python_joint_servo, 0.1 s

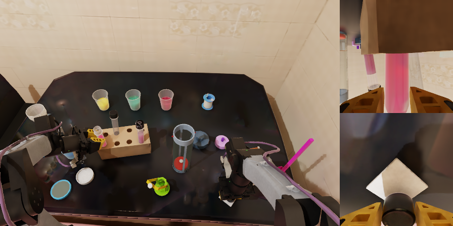R joints 7 84 46 -55 0 0, 209 -225 33, -5 -1 -100, 13 -99 1, 29. L joints 25 96 53 -25 63 -116, 358 251 117, 53 -73 -43, 81 59 -1, 22. Camera -61 -31 788, 64 4 -77, 7 -100 0
right.servo_j([0.122, 1.468, 0.800, -0.952, 0.004, -0.003])
right.gripper.move(0.029)
left.servo_j([0.429, 1.668, 0.927, -0.429, 1.091, -2.024])
left.gripper.move(0.022)

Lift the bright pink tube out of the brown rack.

right.servo_j([0.125, 1.391, 0.918, -1.133, 0.007, -0.003])
right.gripper.move(0.000)
left.servo_j([0.430, 1.637, 0.996, -0.526, 1.098, -2.011])
left.gripper.move(0.000)
